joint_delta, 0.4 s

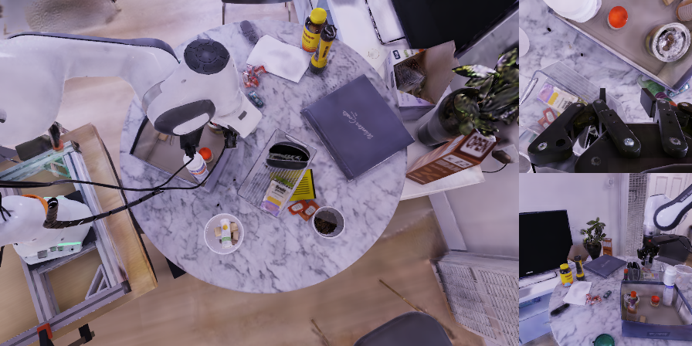R joints -26 11 25 -126 -7 139 24, 557 -10 228, 2 0 -100, 34 94 1, 50. Camera 500 -288 942, 10 20 -98, 90 -44 0

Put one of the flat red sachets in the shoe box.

R473634418655507452608518
